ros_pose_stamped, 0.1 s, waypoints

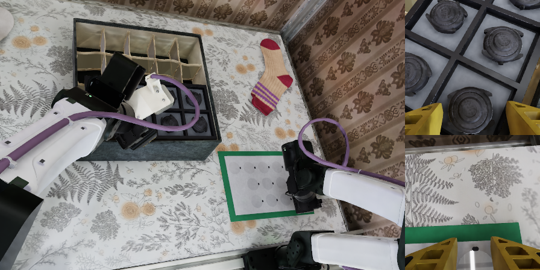R 148 -435 24, -1 -70 -71, -100 4 -2, 26. L 320 32 113, 32 -57 -76, -88 -47 -1, 49. Camera 2 197 723, 39 -41 -82, -18 -91 38
right_pose: {position: {x: 0.1484, y: -0.4346, z: 0.0238}, orientation: {x: 0.638, y: -0.669, z: 0.272, w: 0.267}}
right_gripper: {position: 0.0259}
left_pose: {position: {x: 0.3202, y: 0.0324, z: 0.1135}, orientation: {x: 0.805, y: -0.483, z: 0.300, w: 0.172}}
left_gripper: {position: 0.0488}

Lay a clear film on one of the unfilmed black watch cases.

right_pose: {position: {x: 0.1513, y: -0.4346, z: 0.0194}, orientation: {x: 0.643, y: -0.664, z: 0.268, w: 0.271}}
right_gripper: {position: 0.0249}
left_pose: {position: {x: 0.3234, y: 0.0323, z: 0.1064}, orientation: {x: 0.811, y: -0.474, z: 0.295, w: 0.173}}
left_gripper: {position: 0.0486}
